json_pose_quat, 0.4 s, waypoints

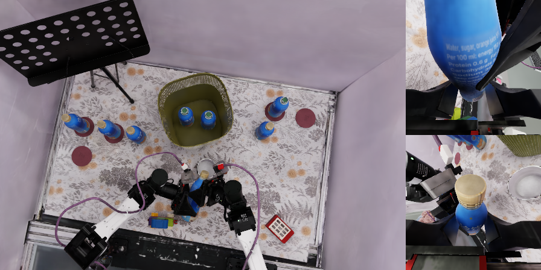R 279 -40 203, 30 81 -51, 37 -59 -72, 53. L 217 -40 165, -17 -96 -22, -59 -8 80, 52. Camera 300 -60 1547, 14 2 -99, 16 -99 0
{"right": {"position": [0.279, -0.040, 0.203], "rotation": [0.443, -0.863, -0.101, -0.223], "gripper": 0.053}, "left": {"position": [0.217, -0.040, 0.165], "rotation": [0.609, 0.724, -0.296, 0.130], "gripper": 0.052}}

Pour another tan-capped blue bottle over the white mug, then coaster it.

{"right": {"position": [0.286, -0.046, 0.186], "rotation": [0.517, -0.853, 0.060, 0.043], "gripper": 0.013}, "left": {"position": [0.206, -0.034, 0.198], "rotation": [0.617, 0.771, -0.099, -0.125], "gripper": 0.012}}
